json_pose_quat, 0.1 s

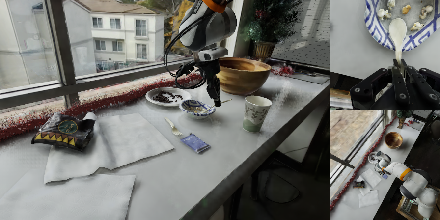R 529 -222 75, -34 -15 -93, 42 -91 -1, 10. Camera 166 404 384, 65 -62 -45, -68 -73 3
{"arm": {"position": [0.529, -0.222, 0.075], "rotation": [0.035, 0.959, 0.214, -0.184], "gripper": 0.010}}

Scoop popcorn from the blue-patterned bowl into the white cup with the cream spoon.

{"arm": {"position": [0.535, -0.232, 0.069], "rotation": [0.053, 0.959, 0.211, -0.182], "gripper": 0.000}}
